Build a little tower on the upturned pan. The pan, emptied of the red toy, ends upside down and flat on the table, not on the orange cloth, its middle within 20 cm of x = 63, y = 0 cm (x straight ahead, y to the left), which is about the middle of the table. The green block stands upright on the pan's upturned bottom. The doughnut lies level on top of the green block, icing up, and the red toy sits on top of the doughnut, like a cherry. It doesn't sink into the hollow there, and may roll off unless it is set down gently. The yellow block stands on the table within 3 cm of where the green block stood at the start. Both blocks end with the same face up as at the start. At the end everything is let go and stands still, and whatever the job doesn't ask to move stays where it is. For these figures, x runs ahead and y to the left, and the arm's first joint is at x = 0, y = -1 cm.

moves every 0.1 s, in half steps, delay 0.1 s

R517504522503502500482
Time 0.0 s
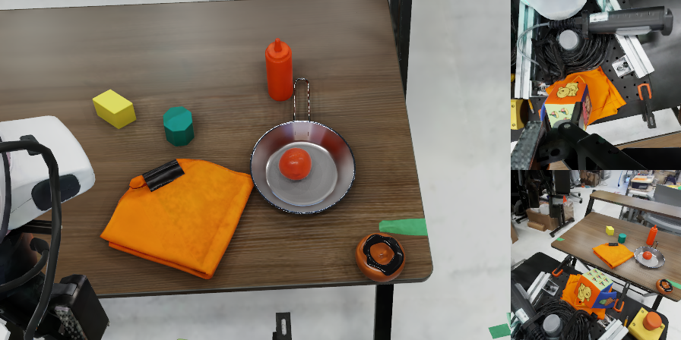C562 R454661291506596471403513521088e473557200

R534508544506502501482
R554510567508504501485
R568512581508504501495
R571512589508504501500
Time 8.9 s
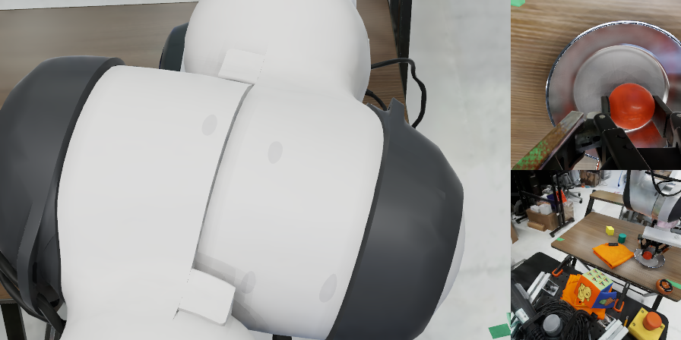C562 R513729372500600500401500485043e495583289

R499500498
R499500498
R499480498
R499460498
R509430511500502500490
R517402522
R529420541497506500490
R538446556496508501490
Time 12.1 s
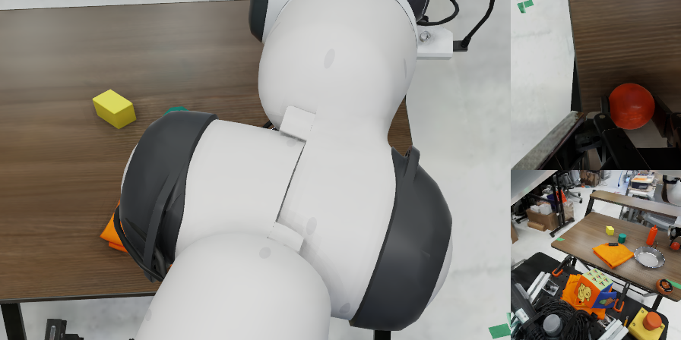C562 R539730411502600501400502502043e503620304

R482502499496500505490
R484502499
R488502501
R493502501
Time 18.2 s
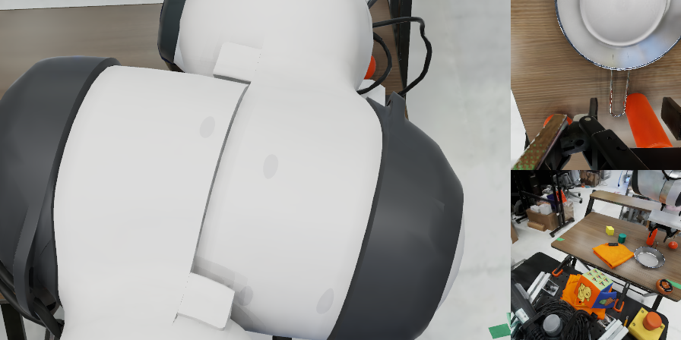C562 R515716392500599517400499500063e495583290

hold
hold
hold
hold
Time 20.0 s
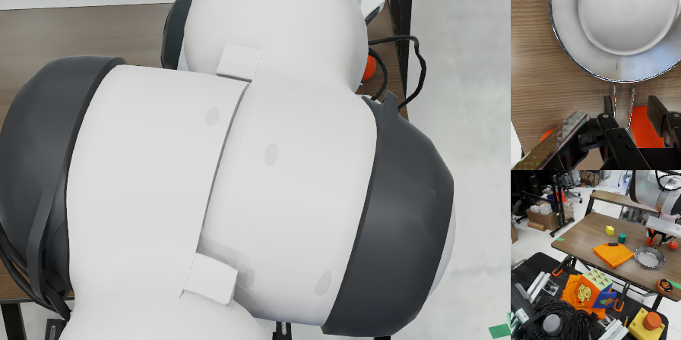C562 R515724391500599516400500501038e495587293

R505520509
R505520509
R505522509
R503522508503504498500
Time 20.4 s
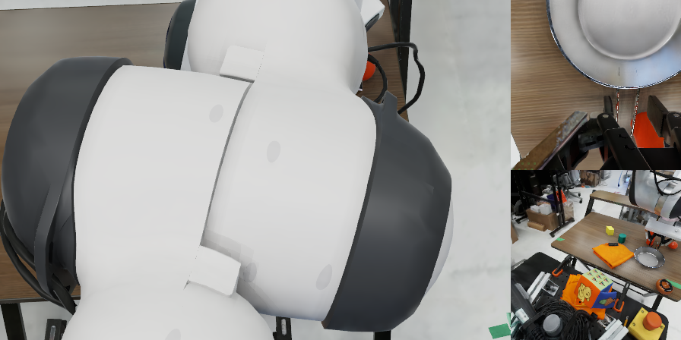C562 R515726391500599516400500502038e495589294

R502518509
R502512509
R502506509
R502502509
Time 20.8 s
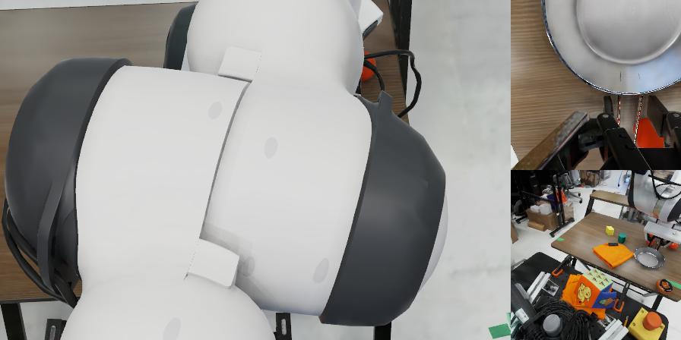C562 R515728392501599516400501503038e495590294

R503502508
R502502506
R501502504
hold
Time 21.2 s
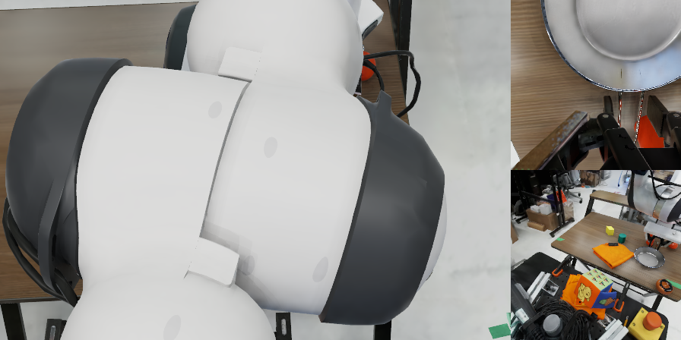C562 R516728392501599517400501503038e495590295

hold
hold
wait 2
R502500499500498500462
R502500499500498500462
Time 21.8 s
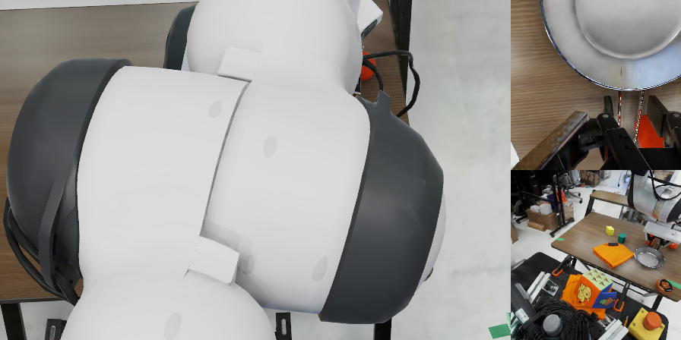C562 R516728393501598517400501503030e495591295

R502500499500500500465
R502500499500500500475
R502500499500500500477
R502500499500500500477
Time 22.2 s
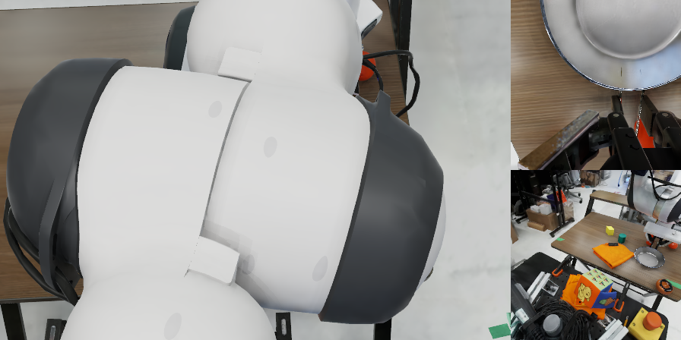C562 R516728393502598517400501503023e495591295

R502500499500500500477
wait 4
R509494498498510501490
R518488497500518503490
R528482494500532503490
R534476492500542503490
R536474487500550503490
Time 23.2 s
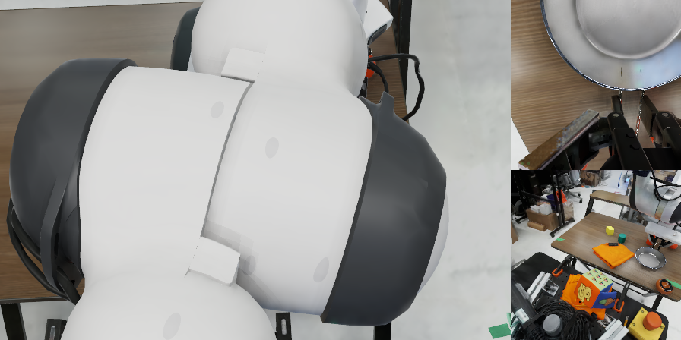C562 R521728392504598517401501516023e495591295

R533474484500552503490
R528474481500554503490
R526476478500554503490
R522480473498556504490
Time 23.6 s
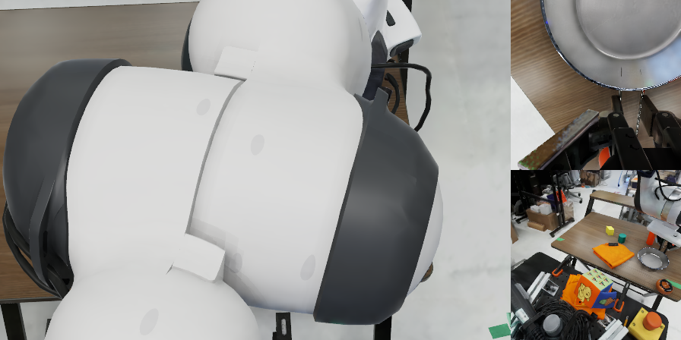C562 R528727390509598516409501541023e494590295

R521482468498556504490
R518486461498556504490
R517490457496556505490
R513494455498554507490
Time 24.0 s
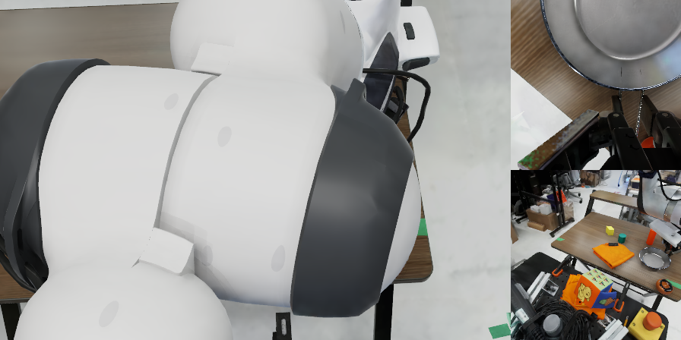C562 R535727388514598515423501564023e491590296

R509494455498548507490
R502496460498540507490
R496498465496532505490
R491500469496528505490
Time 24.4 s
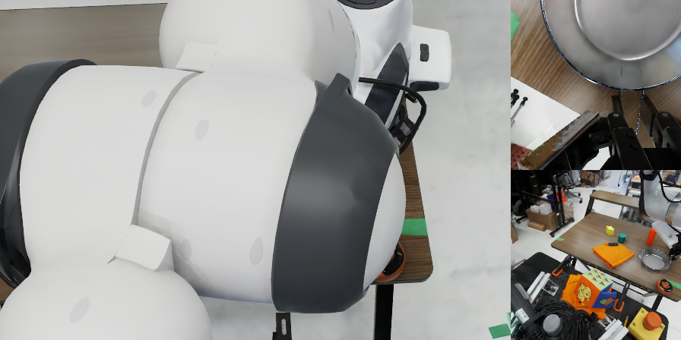C562 R539727383516598512439500579023e489590296

R488502471496524505490
R489504473498522507490
R489506473496522508490
R489508476495520506490
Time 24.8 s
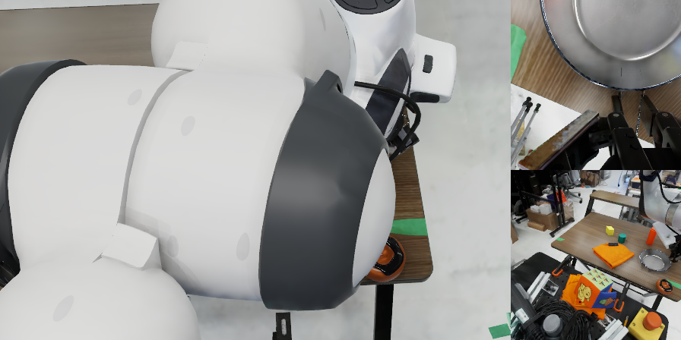C562 R541728381517598511448500585023e488590296

R486506478496516505490
R482506483496510505490
R479506486496506505490
R480504487496504505490
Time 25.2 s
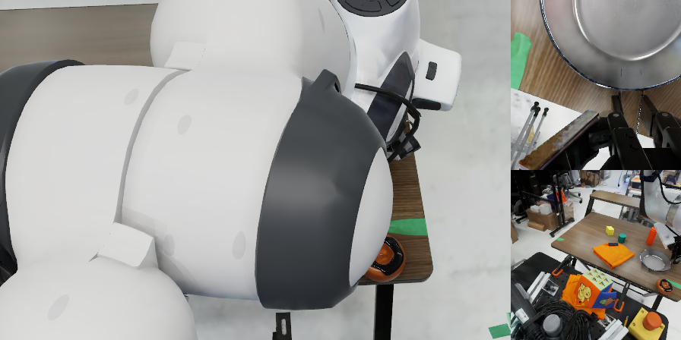C562 R541728380517598510451500587023e488590296

R480504487496504505490
R480504487496504505490
R481504489496502505490
R485502491
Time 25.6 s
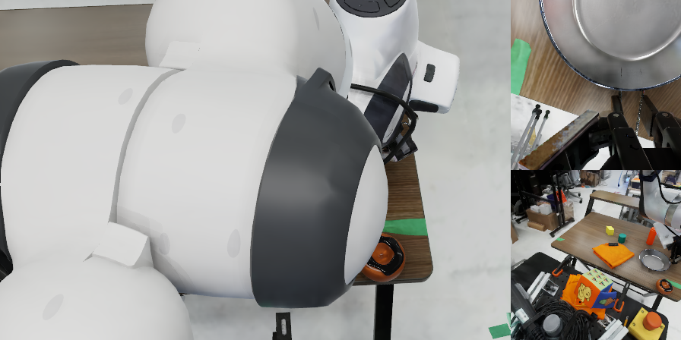C562 R540728380516598509453500588023e487590296

R491500492
R497500492
R498500494
R498500494
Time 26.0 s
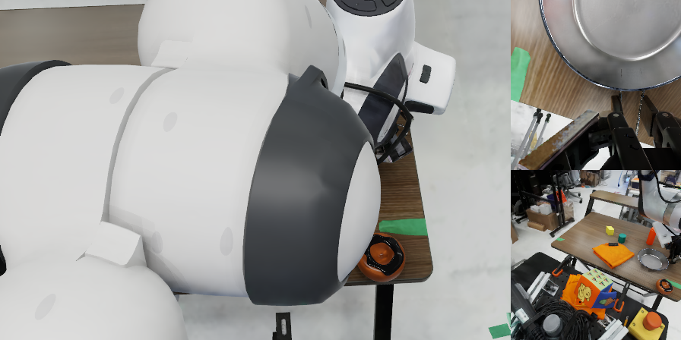C562 R539729379516598508454500589023e487590296

R498500494
R499500496
R499500496
hold
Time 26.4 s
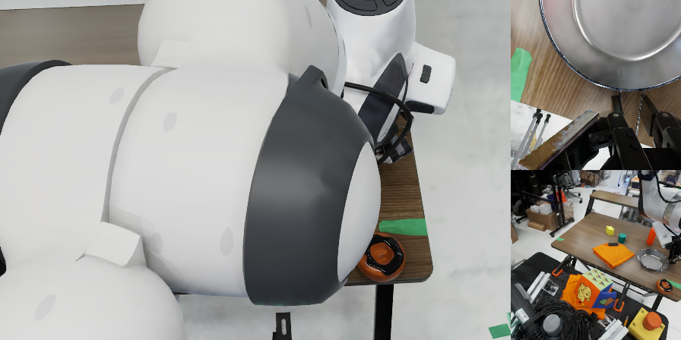C562 R539729379515598508453500588023e487590296

hold
hold
hold
hold
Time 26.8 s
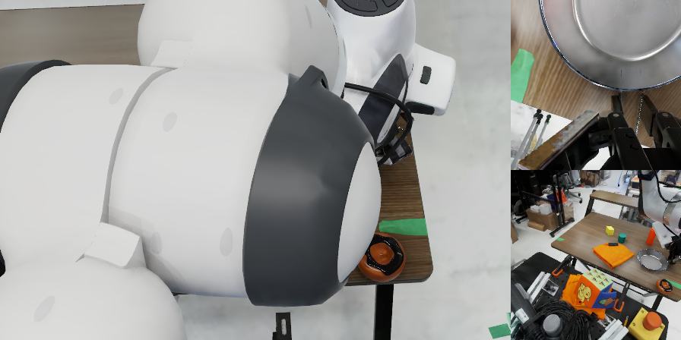C562 R539729378515599508453500588023e487589296

hold
hold
R501498502500500500522
R501498502500500500522
R501498502500500500522
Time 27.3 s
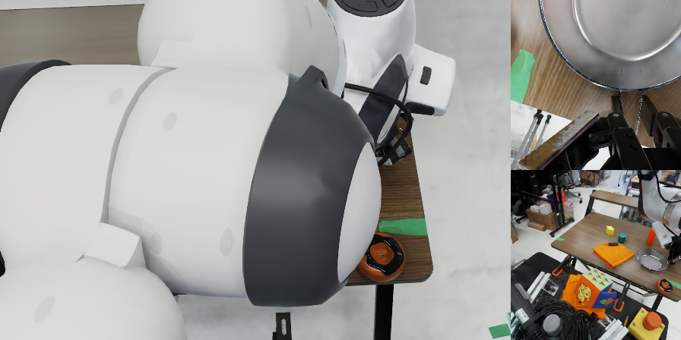C562 R539729378515599507453501588035e487589296

R502496506502500499514
R503494510502500499505
R503494510
R503494510
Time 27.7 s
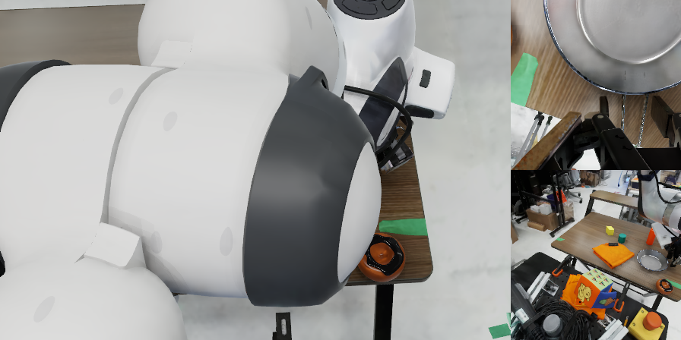C562 R539729378515599507453501588045e487589296

R503494510
R502496509
R502498506
hold
hold
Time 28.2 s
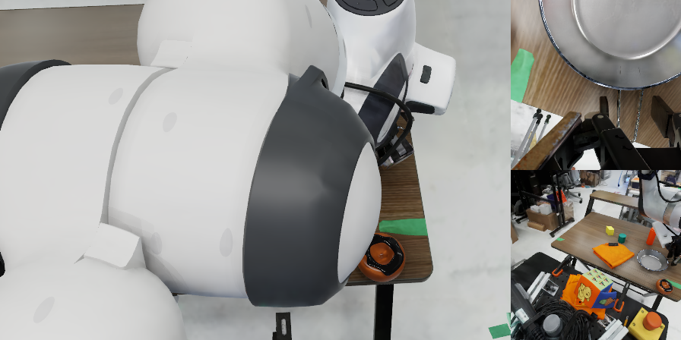C562 R539728379515599508453500588045e487589296

R504502502496500508500
R508502504491500515500
R515502506484500528500
R521502511480500536500
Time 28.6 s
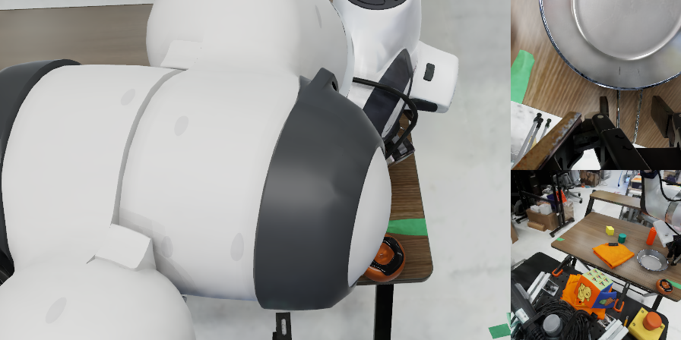C562 R539728378510599504453501588045e490590296

R525504519477500543500
R524512524478500547500
R520520530480498546500
R517528532482498542500
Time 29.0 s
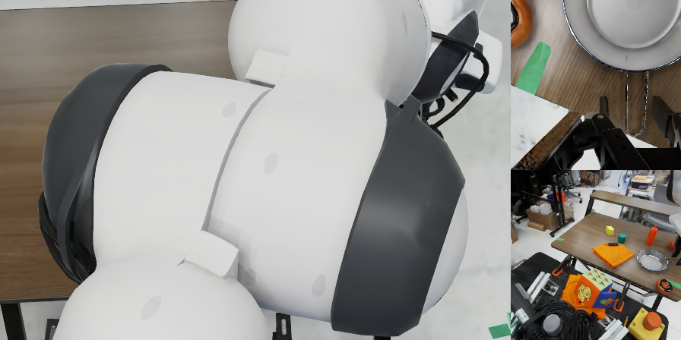C562 R543724378486599490453502588045e502597296

R512532531486498534500
R507532532486498531500
R506530531484498532500
R506528531484500532500
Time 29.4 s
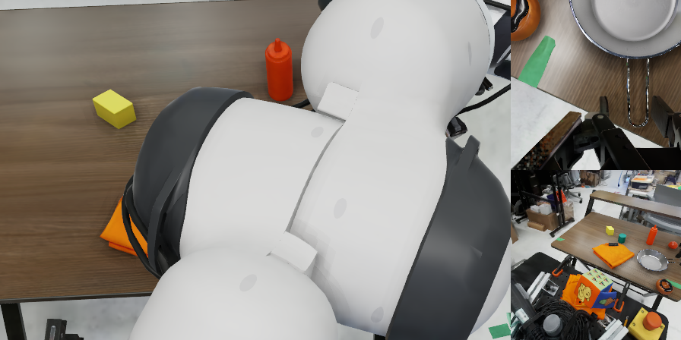C562 R545725379473595482452503588045e509608298

R505528529493500523500
R502532526498500514500
R495530519501500507500
R487524515
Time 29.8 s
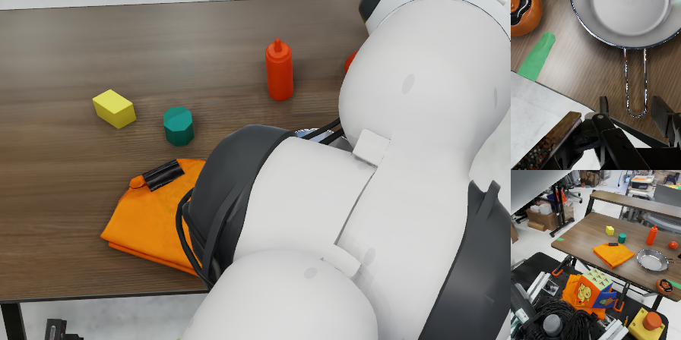C562 R548726381465591479452502588045e514620299

R485518514
R485516509
R489516506
R492514503
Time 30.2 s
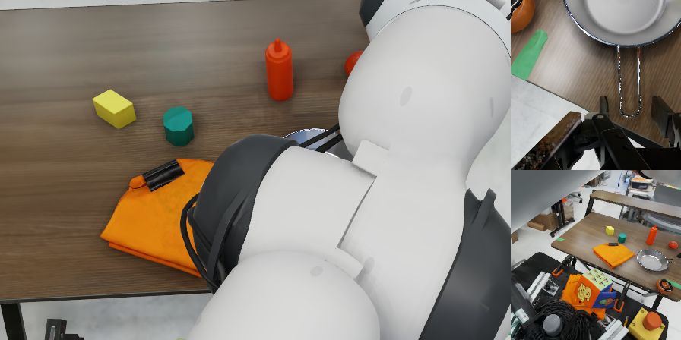C562 R546728383463591480452500588045e515624299

R496508501
hold
hold
R503496498
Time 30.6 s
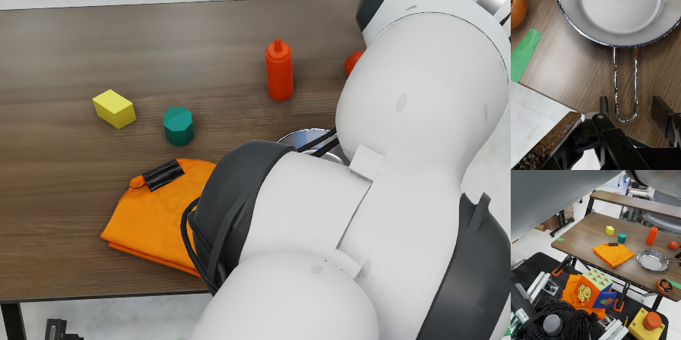C562 R545729383463591479452500588045e514625300

R504496495
R502498496
R500498497
hold
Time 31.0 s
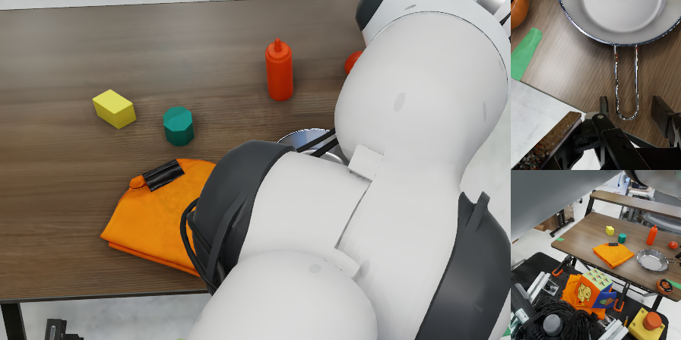C562 R546729383463591479452501588045e514625300

hold
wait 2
R500498497498500501460
R500498497498500501460
R500498500500500500460
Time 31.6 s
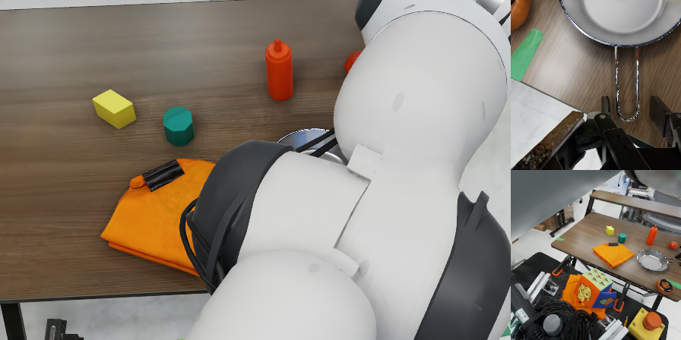C562 R546729382463590479452501588032e514625300

R501498502500502500468
R501498502500502500478
R501498502500502500479
R501498502500502500479
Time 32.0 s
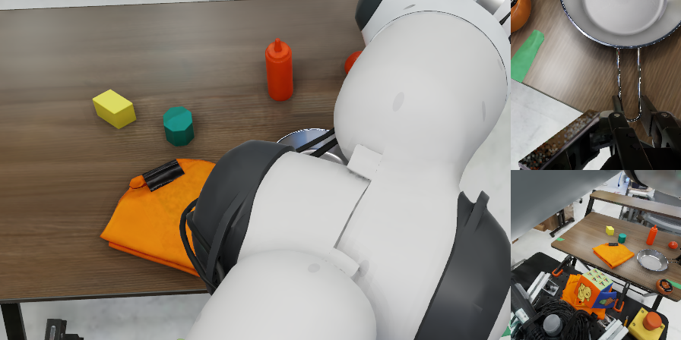C562 R546728382463590479452501588022e514625300

hold
hold
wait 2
R500472500
R500446500503500500490
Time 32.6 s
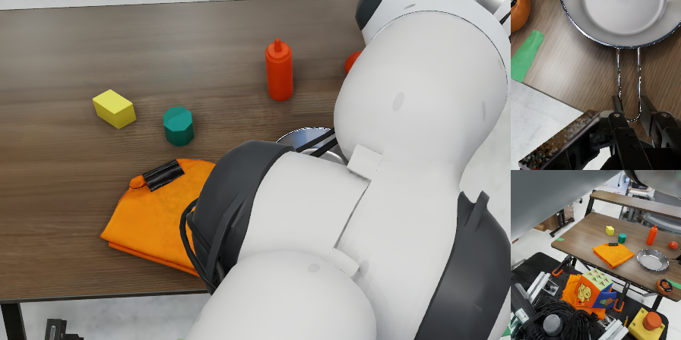C562 R546727383463591479452501588022e514622300

R499412498509506485490
R496388495513510475490
R490386487519514463490
R478390474519514455490
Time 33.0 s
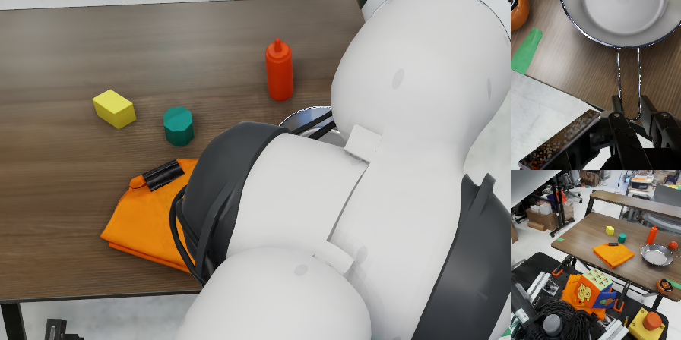C562 R550711391475596492457497590022e509608297

R462412448513516455490
R454450417507516457490
R454482401501516456490
R458490406505514454490
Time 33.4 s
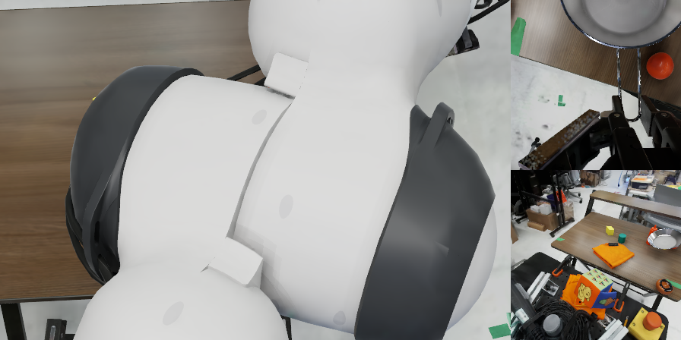C562 R547697391494600500465497594022e498589292

R465472428509512450490
R465448451514512449490
R463436463515510451490
R462436471516510449490
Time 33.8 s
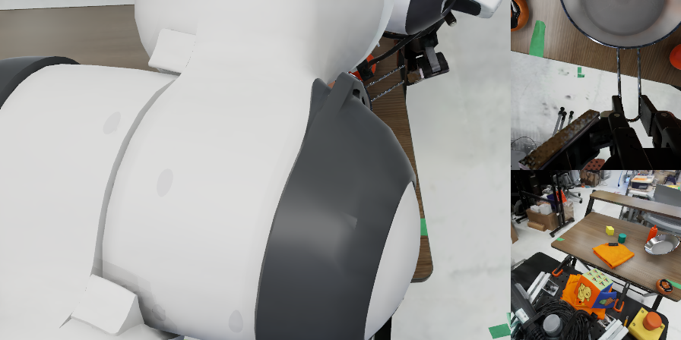C562 R544692384523597503476502597022e484577285

R463444475516508449490
R464452480515508451490
R462460484512506450490
R463464488512506450490
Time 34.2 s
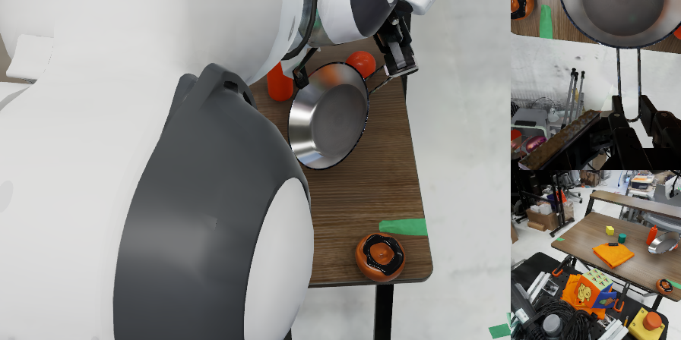C562 R542685382545589505484503599022e474572281

R464470493512506450490
R465474497511506449490
R470482498508506448490
R474486500504508446490
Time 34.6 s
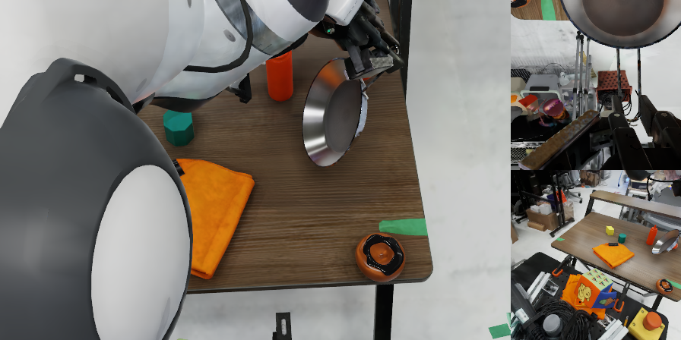C562 R537680379565576505493500600022e463572279

R477490503500508444490
R479492506499508443490
R483492513499506440490
R483492521498506438490
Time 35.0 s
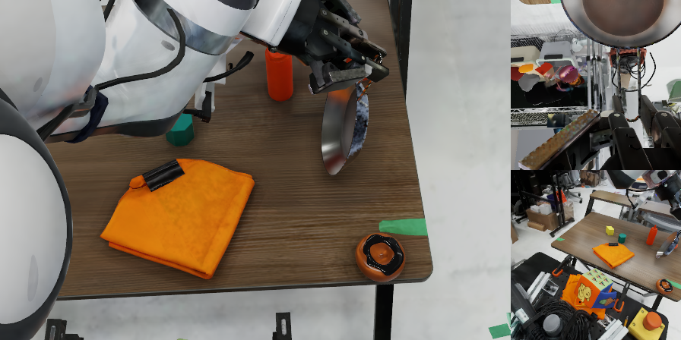C562 R533680376581558498502500600022e451578281

R487496525497506437490
R488498527494504436490
R490502530494504439490
R492506532492504441490
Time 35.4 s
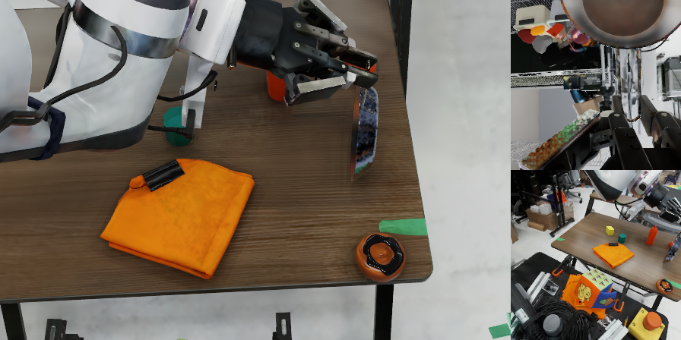C562 R532680375593535490511499599022e440590286

R492508532492500453490
R490514530491500459490
R488516527491502462490
R487518525491504462490
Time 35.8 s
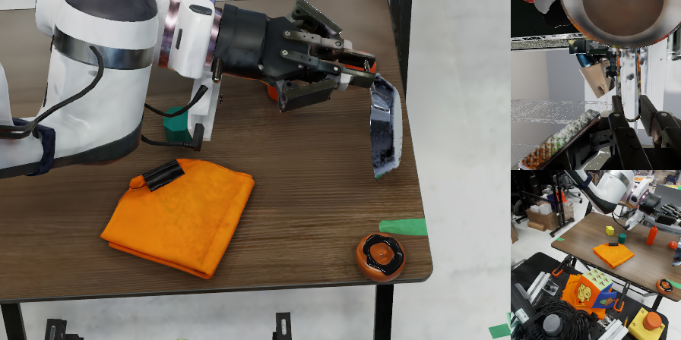C562 R532681375598514486515499599022e434604290

R488520524492502473490
R491522525493498485490
R494518522494496492490
R495512519496498498490
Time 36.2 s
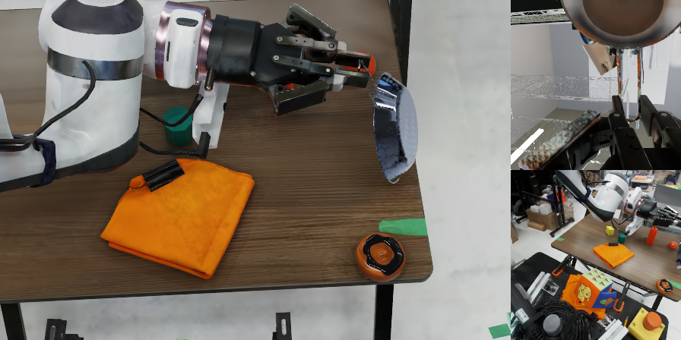C562 R531682376599502484516499599022e432613293

R495510516
R494510515
R496512511
R496510508494498499490
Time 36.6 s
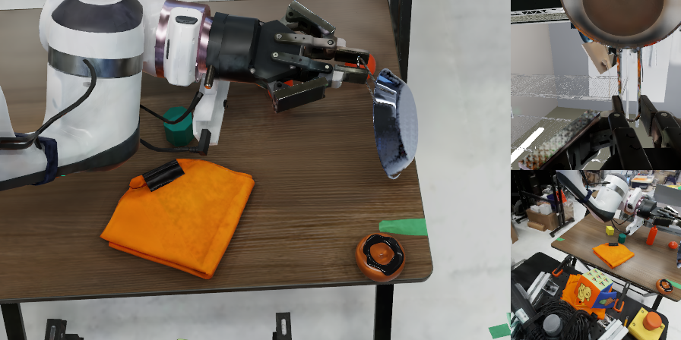C562 R531682378599503484516498599022e432614293

R498506504494498499490
hold
hold
R501496502
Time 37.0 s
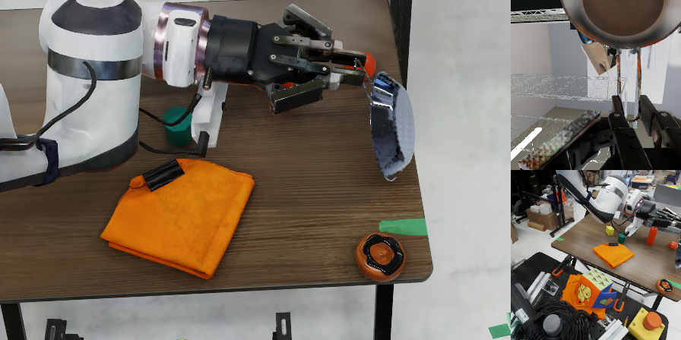C562 R530684378599502484516500599022e432615294

R501496502
R501496502
R501496502
hold
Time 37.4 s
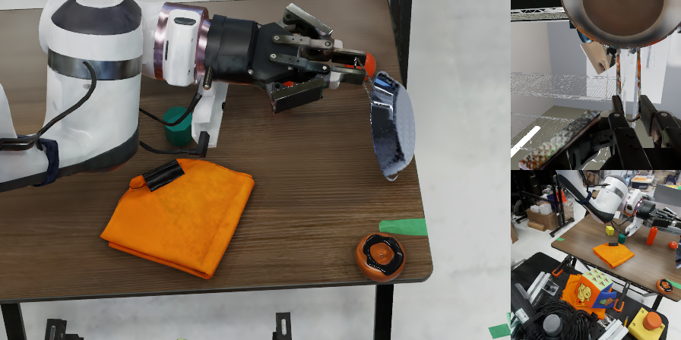C562 R530683378599502485515500599022e432615294

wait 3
R493510501
R484520502
R468534504
R455544507
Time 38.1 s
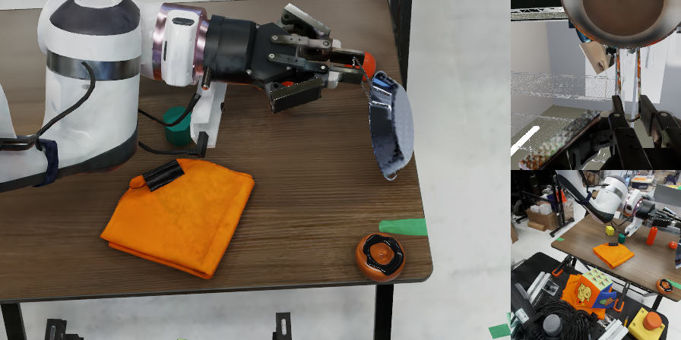C562 R529685379599502485515501599022e432616294

R443550508
R436552509504502502490
R432556507506502511490
R429558507506504518490
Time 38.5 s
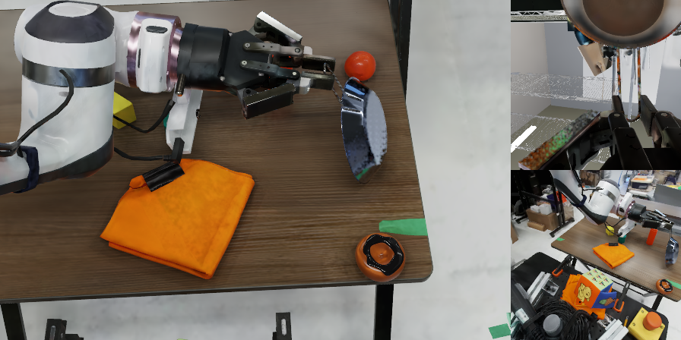C562 R519690381599502486514502599022e431618294

R425572507509504531490
R416584506508502539490
R416598506509502548490
R418606502510502555490
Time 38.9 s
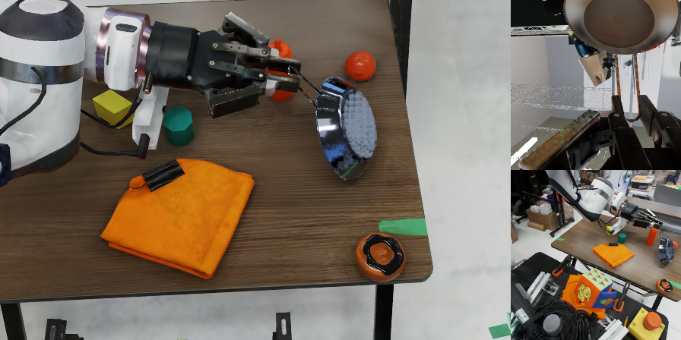C562 R508697383598514486514500599022e431618294

R440592501508502549490
R448596502506504554490
R453602501507504558490
R462590499505502549490
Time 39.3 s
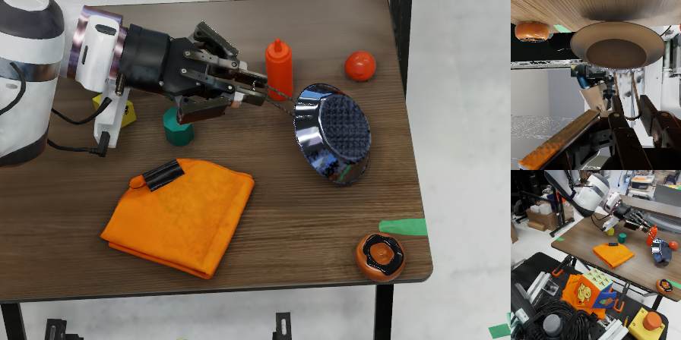C562 R501705384594531487514500599022e433615294

R465588497508502549490
R467586493507502548490
R469586489507502548490
R475572484505502539490
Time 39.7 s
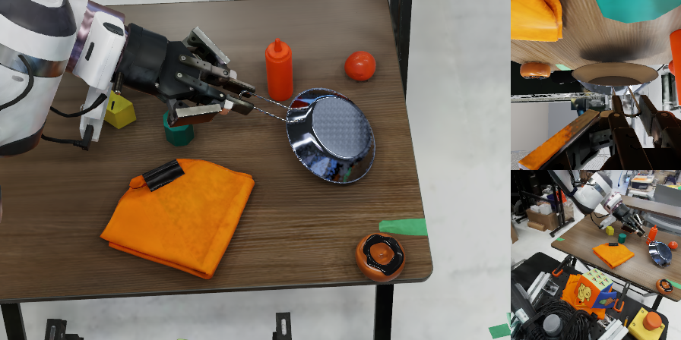C562 R498714386586549488514500599022e436612296

R478564482504502535490
R478560482503502533490
R480556480503502530490
R480554480503502530490
